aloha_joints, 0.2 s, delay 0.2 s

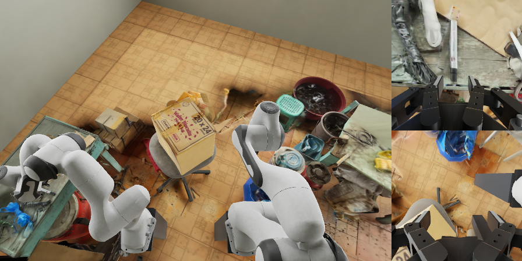R joints 0 -40 1 -154 0 111 45, 322 -276 428, -4 -1 -100, -100 -3 4, 85. L joints 45 50 31 -106 -43 144 -16, 160 875 85, 1 -1 -100, 95 -30 1, 40. Camera -116 -4 1388, 48 -1 -88, 3 -100 2
[0.777, 0.874, 0.534, -1.849, -0.742, 2.506, -0.273, 0.47, 0.005, -0.704, 0.011, -2.687, -0.006, 1.944, 0.778, 1.00]

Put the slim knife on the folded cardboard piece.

[0.839, 1.030, 0.479, -1.712, -0.776, 2.539, -0.266, 0.47, 0.005, -0.704, 0.011, -2.687, -0.006, 1.944, 0.778, 1.00]
